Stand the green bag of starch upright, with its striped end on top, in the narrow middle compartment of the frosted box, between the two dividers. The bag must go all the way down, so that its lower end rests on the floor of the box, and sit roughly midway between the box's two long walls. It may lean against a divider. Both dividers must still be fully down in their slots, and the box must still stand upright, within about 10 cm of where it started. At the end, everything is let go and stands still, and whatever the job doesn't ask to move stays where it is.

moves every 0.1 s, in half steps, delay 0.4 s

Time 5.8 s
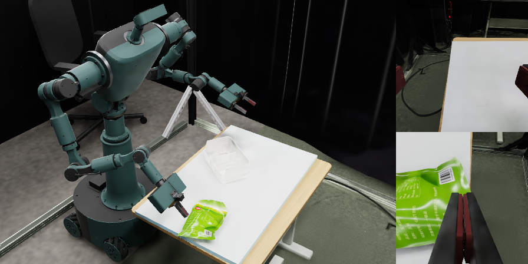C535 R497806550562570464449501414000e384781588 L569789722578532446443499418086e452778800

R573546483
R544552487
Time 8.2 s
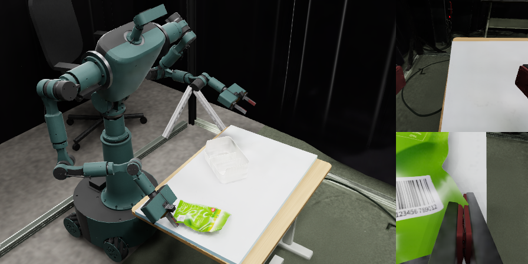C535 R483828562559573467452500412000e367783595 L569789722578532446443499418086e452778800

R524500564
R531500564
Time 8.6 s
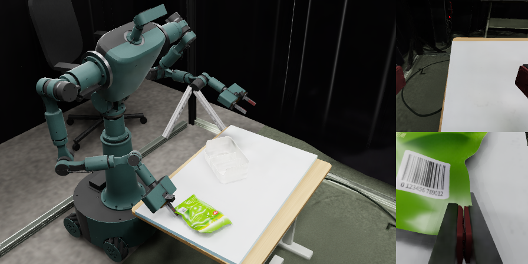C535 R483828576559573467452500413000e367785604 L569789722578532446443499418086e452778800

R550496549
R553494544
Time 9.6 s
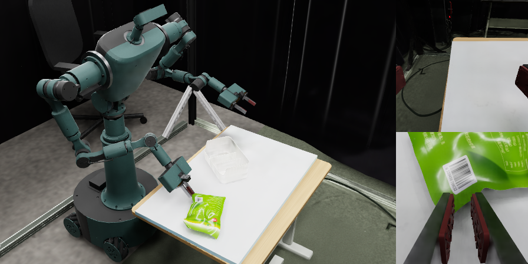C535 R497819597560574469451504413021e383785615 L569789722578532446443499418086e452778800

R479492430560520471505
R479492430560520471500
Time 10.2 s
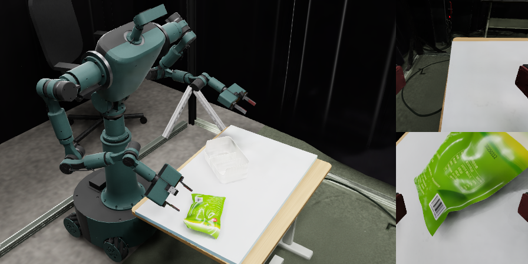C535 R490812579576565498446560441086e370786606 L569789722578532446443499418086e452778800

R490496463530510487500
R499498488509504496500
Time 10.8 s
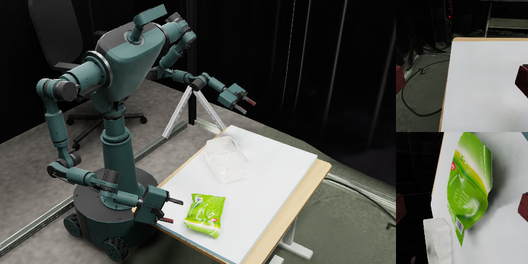C535 R484811562589543512458590487086e362785599 L569789722578532446443499418086e452778800

hold
hold
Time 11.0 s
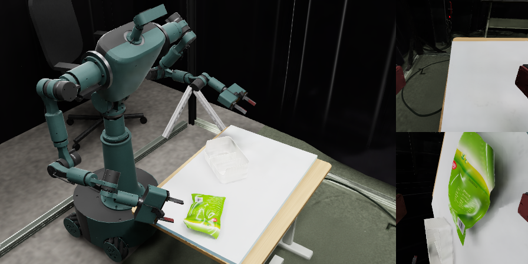C535 R485811562589543512458590488086e363785599 L569789722578532446443499418086e452778800

hold
R499498491507502496500
R497496481514504493500
R497498488509504496500
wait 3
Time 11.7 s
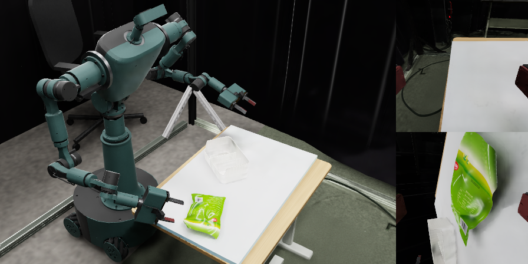C535 R485810561591540513460591492086e363785599 L569789722578532446443499418086e452778800

hold
R507506500
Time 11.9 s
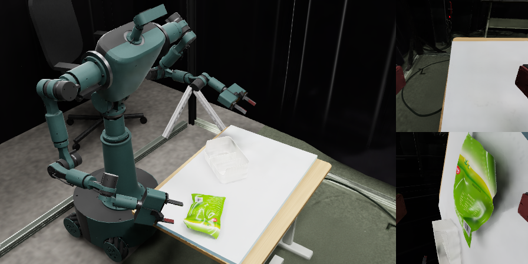C535 R485810560591539512461592494086e363785598 L569789722578532446443499418086e452778800

R514512500
R529522500
R540532502
R545530503
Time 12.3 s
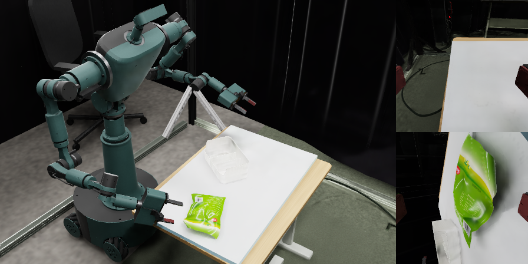C535 R485811560591539512461592494086e363785598 L569789722578532446443499418086e452778800

R548526504502502499500
R549516505e532496486
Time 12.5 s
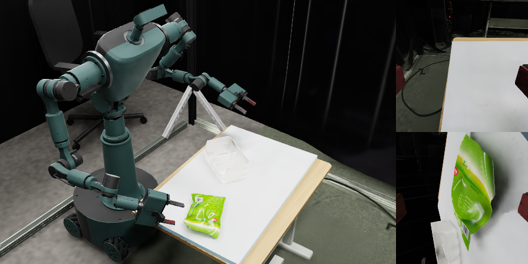C535 R487813559591540512461592494086e366785598 L569789722578532446443499418086e452778800

R548508506e528494481
R544502504
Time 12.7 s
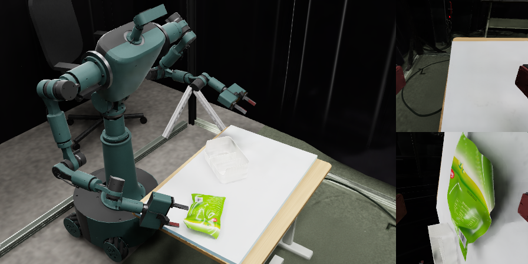C535 R492817560591540512461592494086e370785598 L569789722578532446443499418086e452778800

R542500505
R531500506500500500460
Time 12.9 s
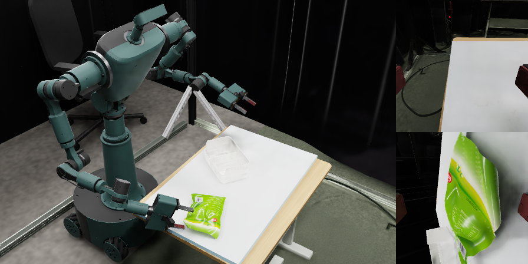C535 R496818560591539512461592495086e373785597 L569789722578532446443499418086e452778800

R519500504500500500460
R508500502500500500460
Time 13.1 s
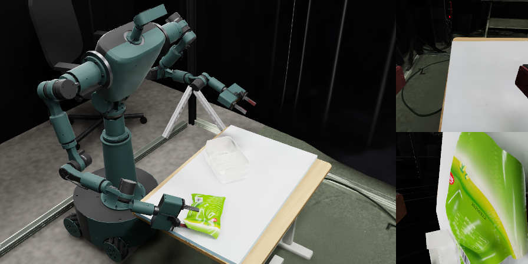C535 R502819561591539511461592495086e377785596 L569789722578532446443499418086e452778800

R503498501500500500460e496498491
R500500500500500500460e493498490
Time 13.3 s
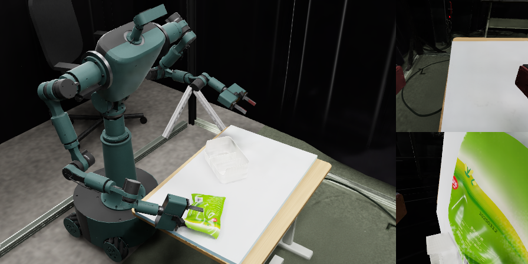C535 R505819561591539512461592495079e379784595 L569789722578532446443499418086e452778800

R499500498500500500476
R500500500500500500486
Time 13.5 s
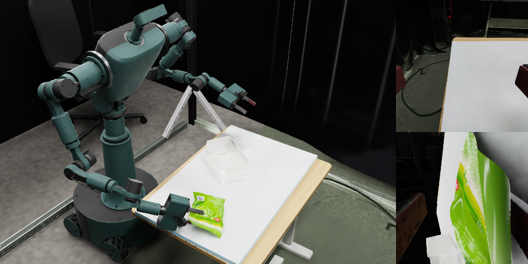C535 R506819562591539512461592495048e380784595 L569789722578532446443499418086e452778800

R500500500500500500489
R500500500500500500489
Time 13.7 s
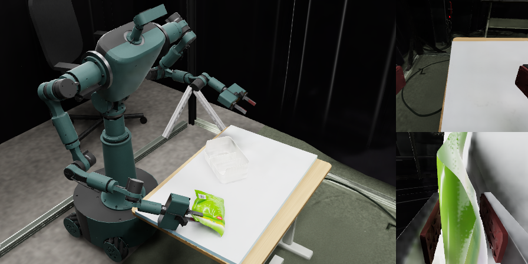C535 R507819562591539512461592495020e380784594 L569789722578532446443499418086e452778800

R500500500500500500489
R501488504497500499490
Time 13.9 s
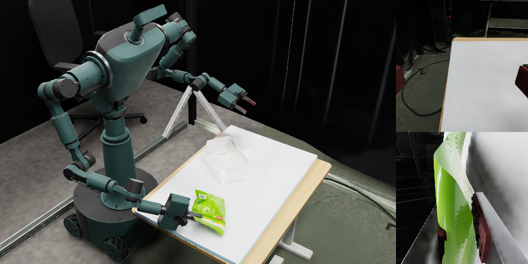C535 R507820562591539512461592495012e380784594 L569789722578532446443499418086e452778800

R500478507496498498490
R501456516489496495490
R501438526484494494490
R499416542474492491490
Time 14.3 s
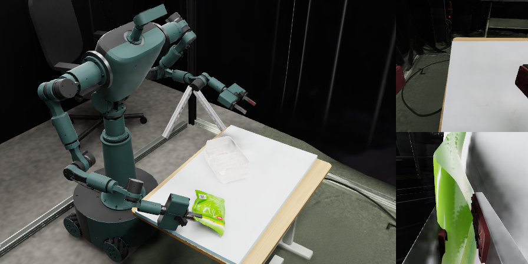C535 R507819562591539512461592494012e380784594 L569789722578532446443499418086e452778800

R499402552468490488490
R499400563465486487490
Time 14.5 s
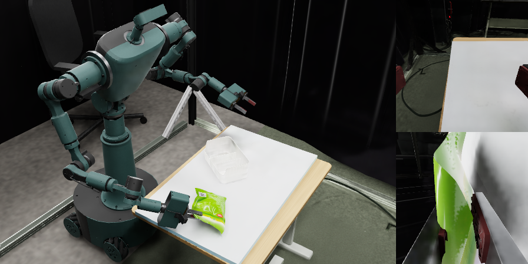C535 R507816563592538511462592492012e379784595 L569789722578532446443499418086e452778800

R496400570462486487490
R494406581460486484490
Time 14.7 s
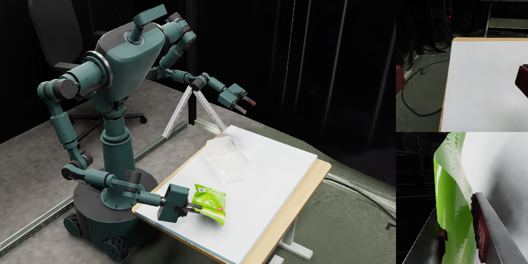C535 R507808566592537511465592484012e377785596 L569789722578532446443499418086e452778800

R492416585458486485490
R489422594456484484490
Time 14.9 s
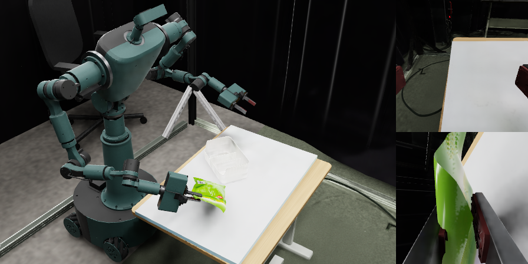C535 R507797572594534510470591471012e375785598 L569789722578532446443499418086e452778800

R486430601454484482490
R482440609456484484490
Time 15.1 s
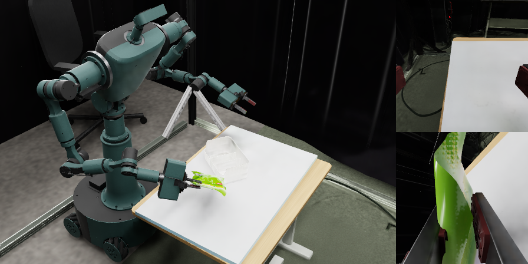C535 R506787580595530511477587456012e374785601 L569789722578532446443499418086e452778800

R479446613456484484490e471496503
R478456611457484483490e468496492
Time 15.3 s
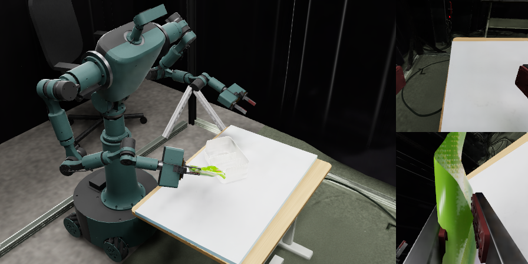C535 R506778589596526511485580442012e372786605 L569789722578532446443499418086e452778800

R476464608454484482490
R479474594464486486490
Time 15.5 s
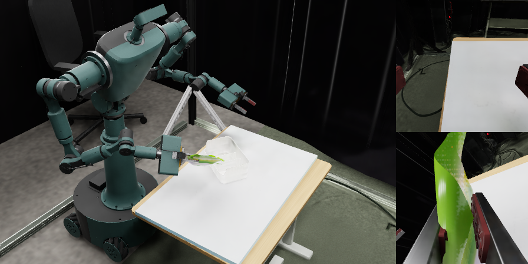C535 R504770600597522513494569428012e370786608 L569789722578532446443499418086e452778800

R482480577471488488490e487498495
R487488552480492492490e493498478
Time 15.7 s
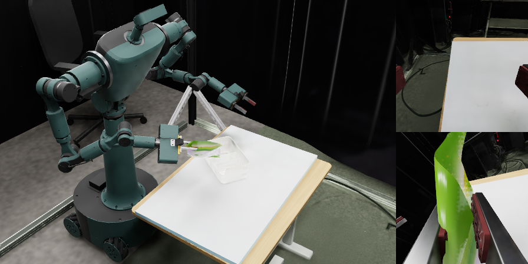C535 R502765612597519515502557418012e367786609 L569789722578532446443499418086e452778800

R491494533487496495490
R497498514493498497490
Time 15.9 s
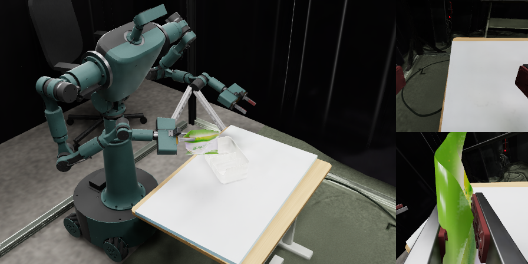C535 R499761626597515519512540409012e364785611 L569789722578532446443499418086e452778800

Re503500486
Re503500486
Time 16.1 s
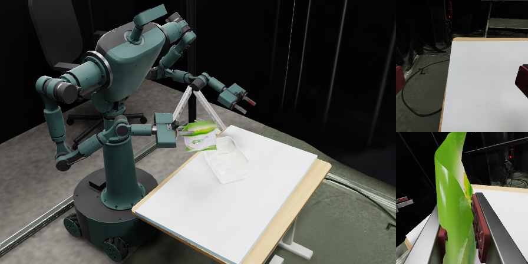C535 R498759632597513521516533407012e363785610 L569789722578532446443499418086e452778800

hold
hold
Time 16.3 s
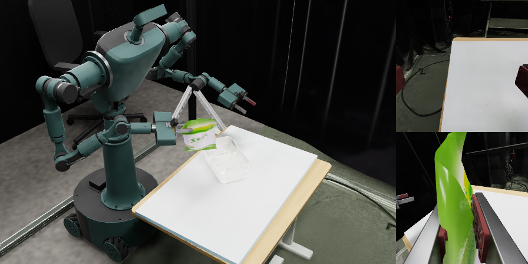C535 R497759633597513521517530406012e363785609 L569789722578532446443499418086e452778800

hold
hold
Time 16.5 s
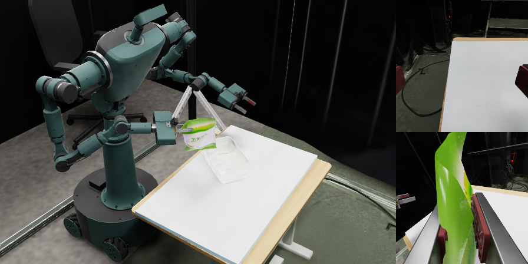C535 R497759633597513522517530406012e363785609 L569789722578532446443499418086e452778800

R506502506497500499490
R512504511494498499490
